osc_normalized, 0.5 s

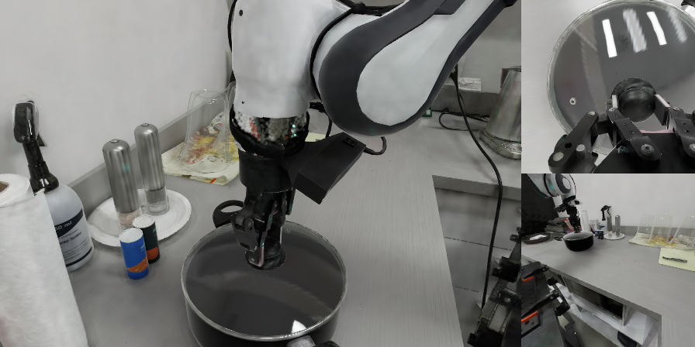R 499 328 147, 0 0 -100, -13 99 0, 47. Camera 256 644 487, 55 -69 -48, -77 -63 1

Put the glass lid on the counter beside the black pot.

[0.004, 0.001, 0.038, 0.001, -0.006, 0.000, 0.85]
